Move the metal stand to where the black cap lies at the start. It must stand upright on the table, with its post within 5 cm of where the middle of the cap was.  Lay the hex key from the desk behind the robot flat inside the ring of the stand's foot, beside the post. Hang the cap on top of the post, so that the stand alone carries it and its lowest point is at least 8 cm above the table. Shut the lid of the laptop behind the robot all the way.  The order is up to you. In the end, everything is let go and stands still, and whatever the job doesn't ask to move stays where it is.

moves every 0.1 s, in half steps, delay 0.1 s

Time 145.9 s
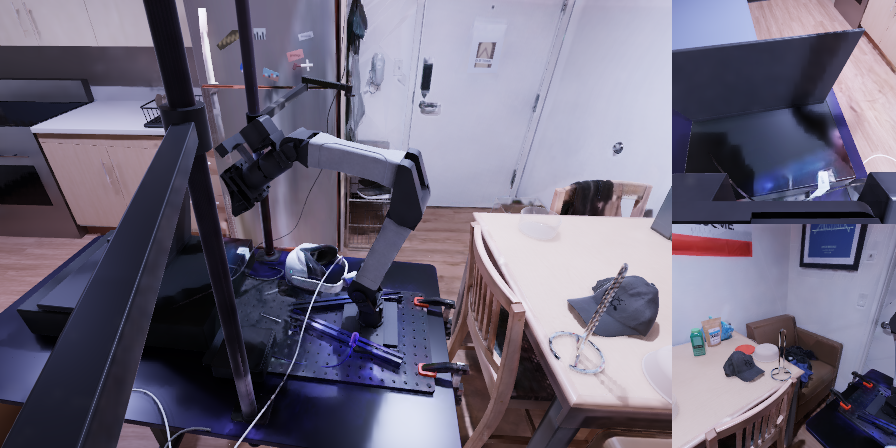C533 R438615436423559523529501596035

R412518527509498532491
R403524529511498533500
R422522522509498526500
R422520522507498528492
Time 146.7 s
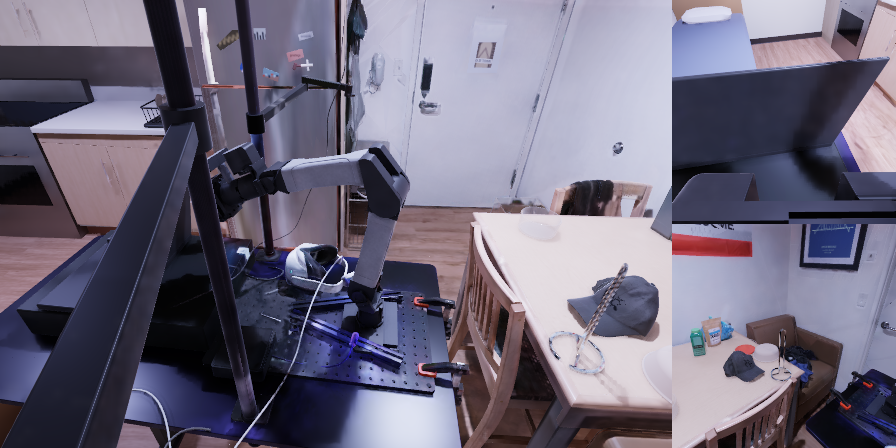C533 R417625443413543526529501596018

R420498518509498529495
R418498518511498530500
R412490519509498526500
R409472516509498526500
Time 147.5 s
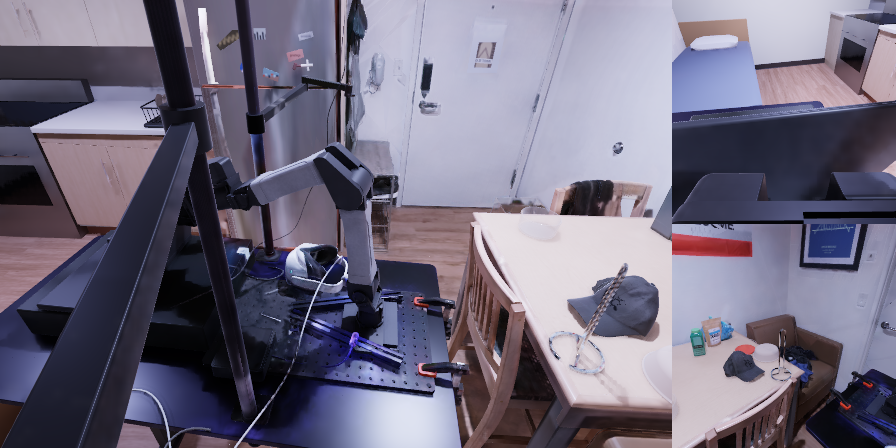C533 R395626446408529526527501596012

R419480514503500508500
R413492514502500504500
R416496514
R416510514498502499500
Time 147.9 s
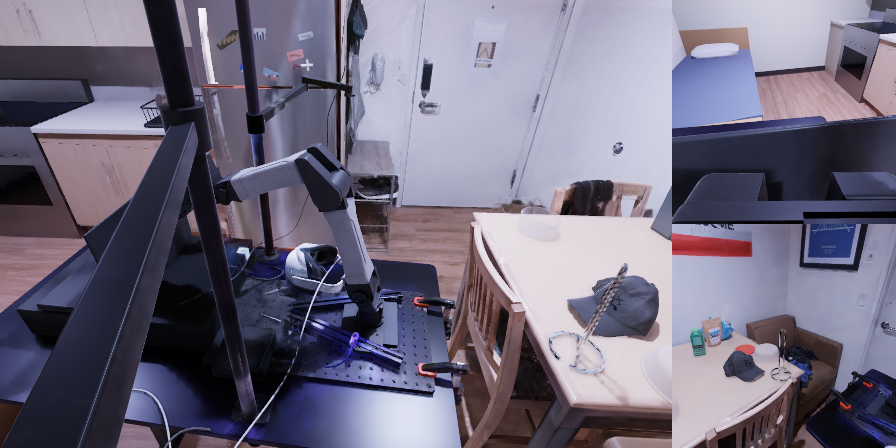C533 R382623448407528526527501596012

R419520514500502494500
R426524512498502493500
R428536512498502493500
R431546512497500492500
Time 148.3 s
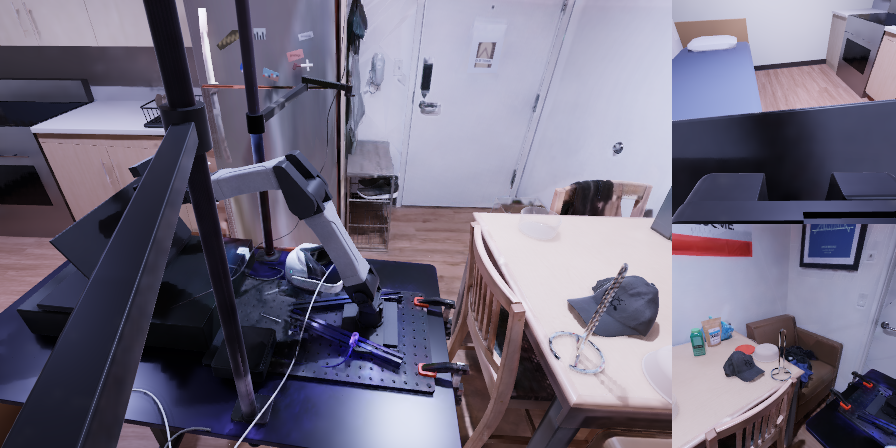C533 R369627450409533525527500596012

R437546511497500492500
R441560510498500490500
R448572508498500490500
R455574506498502490500
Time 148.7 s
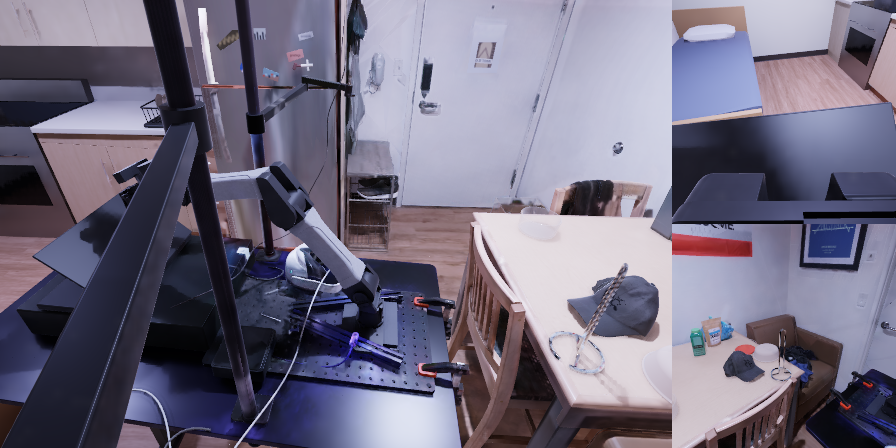C533 R359633452410536525527501596012

R462592504496500486500
R466606502496500486500
R477588501496500486500
R487594499498500487500
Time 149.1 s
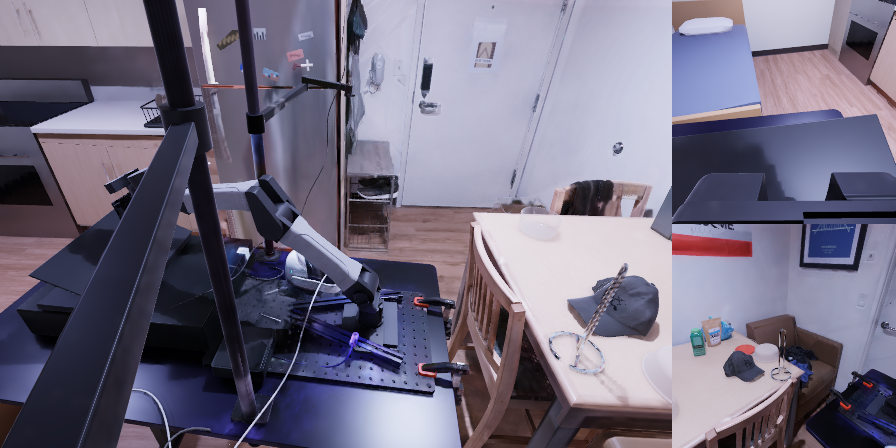C533 R353642453411539525527500596012

R493592499496500489500
R496582499496500489500
R496590499498500490500
R498594499498500490500
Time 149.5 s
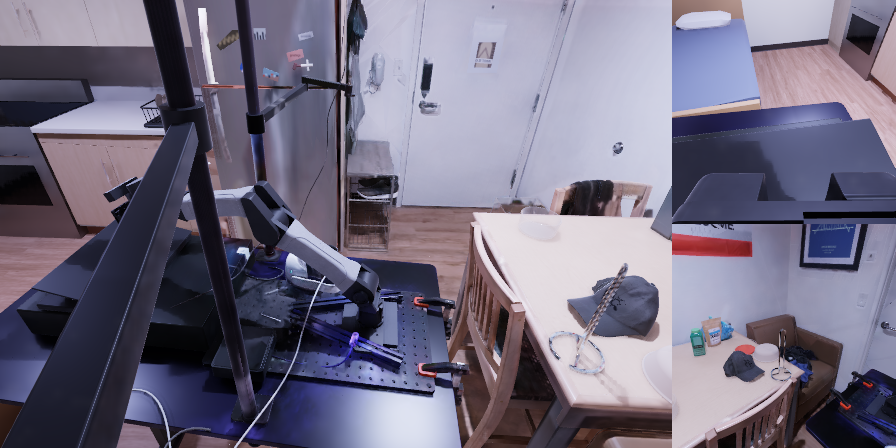C533 R352647453412541525528501596012

R500592497497500492500
R503582497498498493500
R503582497497498492500
R503582497498498490500
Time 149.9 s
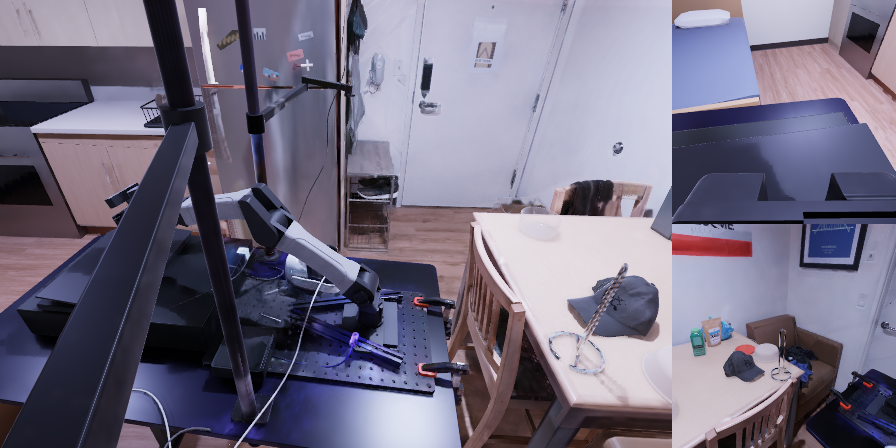C533 R351651453412540525528501596012

R504582498498498490500
R504584498498498490500
R504584495499498492500
R505586497499498492500
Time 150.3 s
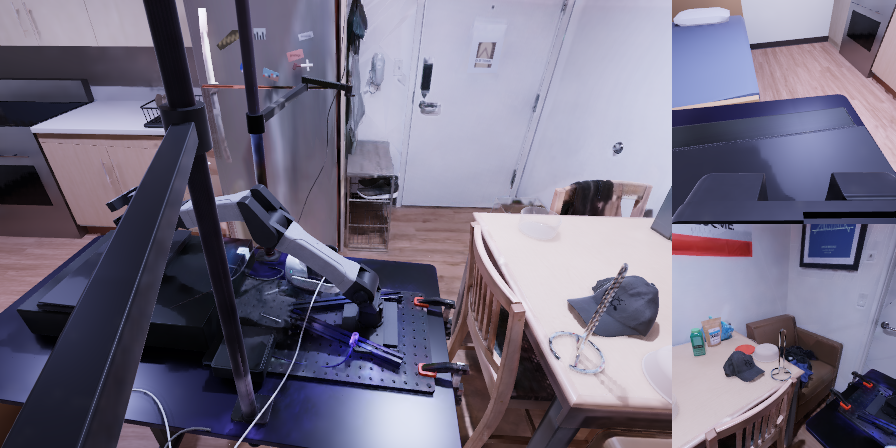C533 R351654453412541525528501596012

R505580497499498492500
R508580497496498489500
R510580495496498486500
R510580495498498487500
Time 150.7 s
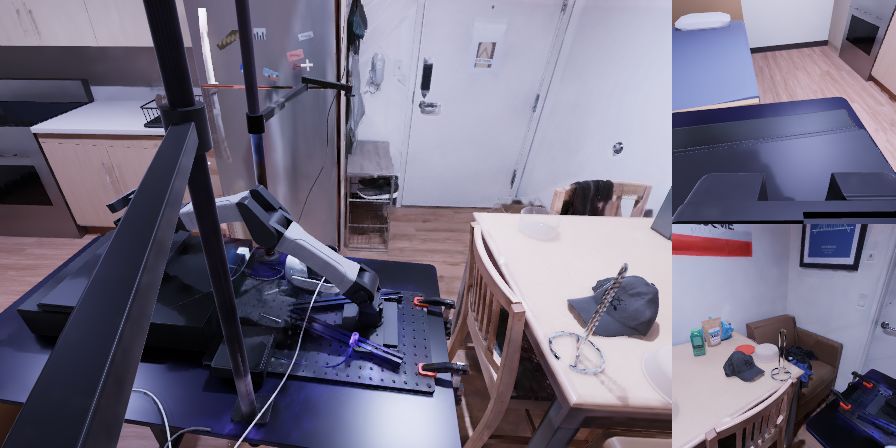C533 R350654453411539526528501596012

R510580495498498487500
R510580495496498486500
R512578495496498486500
R512578495496498486500
R514578496496500483500
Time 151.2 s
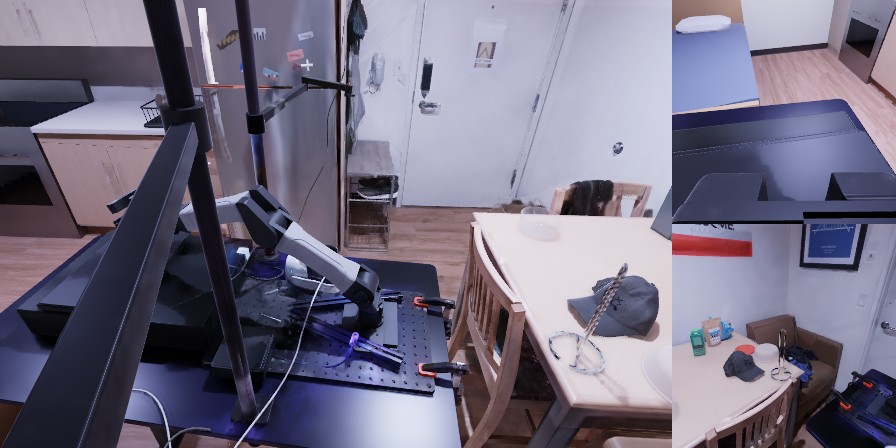C533 R350654453411537526528501596012

R515578495496500483500
R515576495495500482500
R517576493495498482500
R517576493495498482500
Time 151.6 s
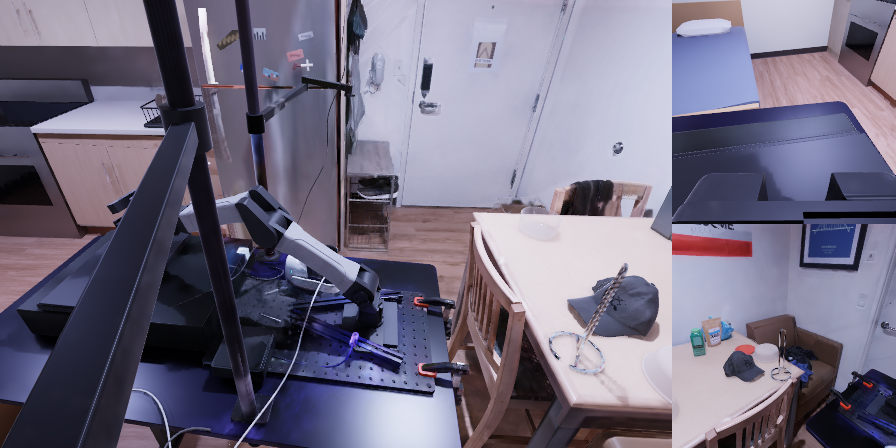C533 R349654454410536526528501596012

R518576495495498482500
R529530494496500480500
R539484492496500480500
R555440489494500479500
R568398486493500478500
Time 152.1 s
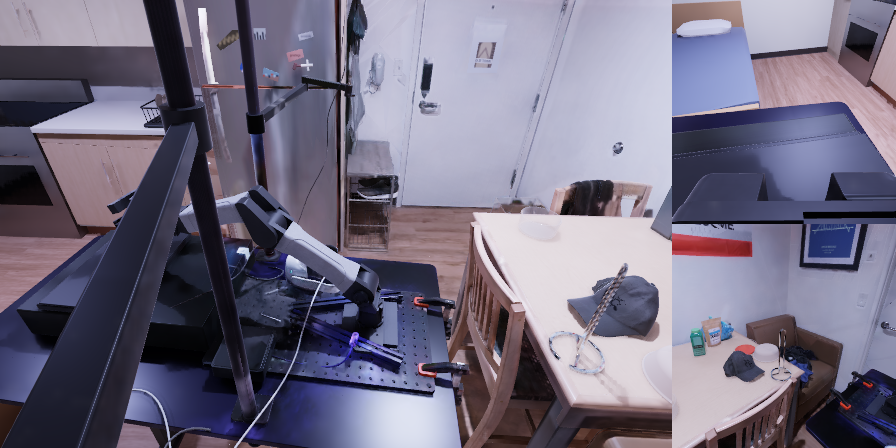C533 R350654453411537526528501596012

R599376475488502471500
R581378481492502482500
R589352477491504489500
R563362486494504500500
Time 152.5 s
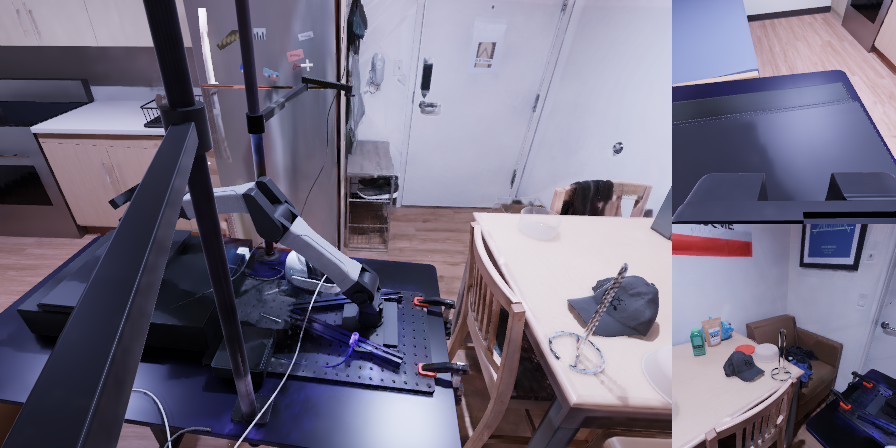C533 R362650450420555523529501596012

R572374481491504498500
R581388478491504495500
R596402472488506489500
R579406479490506494500
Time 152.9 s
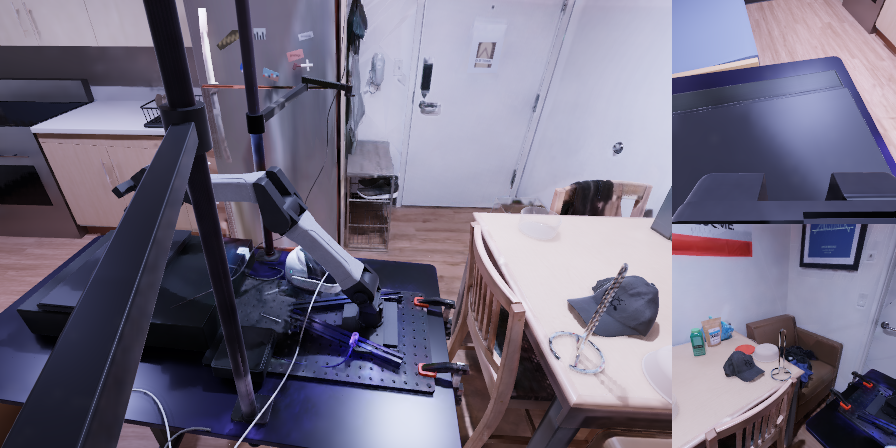C533 R371644447425562522530503595012

R579400479491506495500
R582400476491506495500
R596400472488506492500
R579402476490506496500
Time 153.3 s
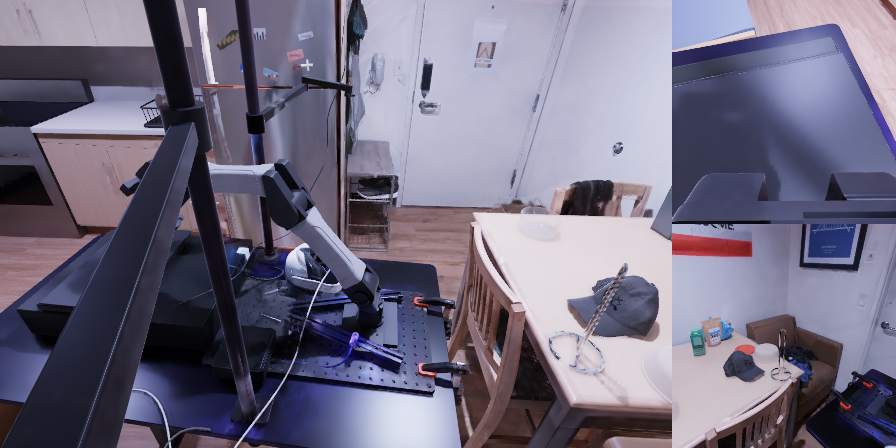C533 R384642443435573519534505594012

R581404475490506496500
R586410472488506495500
R597416468487506491500
R582416473490504496500
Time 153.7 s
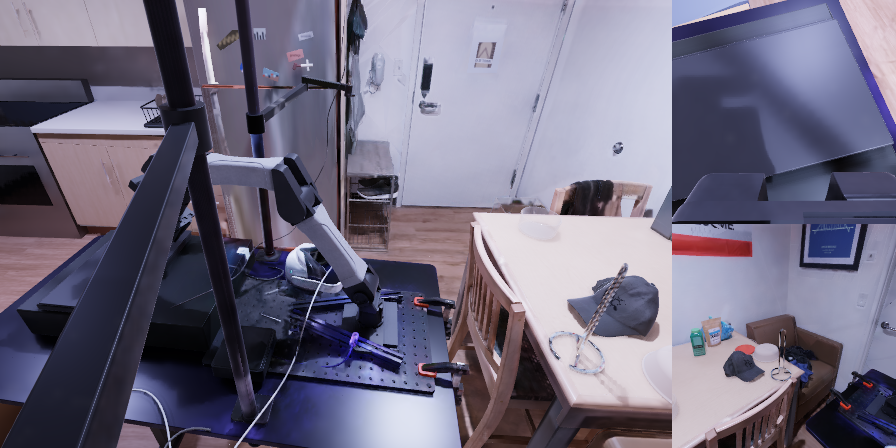C533 R395639439444581516537507593012

R580420469489504498500
R586428466486504495500
R597434460484506491500
R577432467487504497500
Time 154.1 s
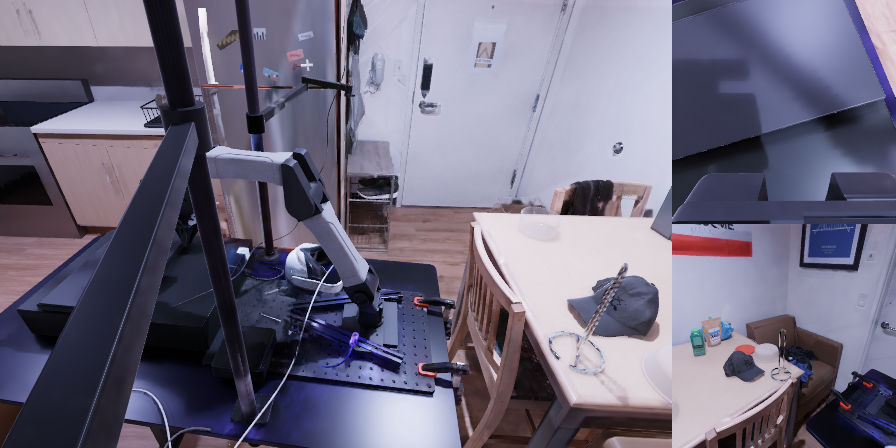C533 R406638435454588512540508591012

R577436464487504497500
R581442462487506497500
R591450457484506494500
R573446465487506499500
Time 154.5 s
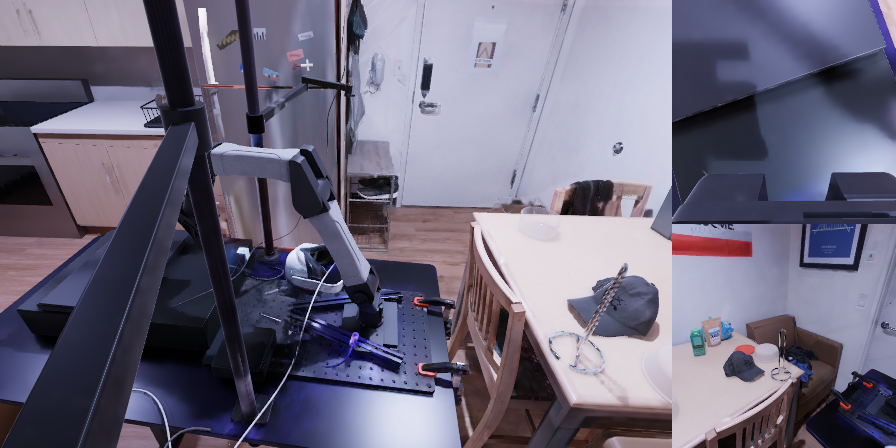C533 R419639430465593507544509590012

R569448464489506501500
R568456461489506501500
R581464456487506497500
R561460463489504501500
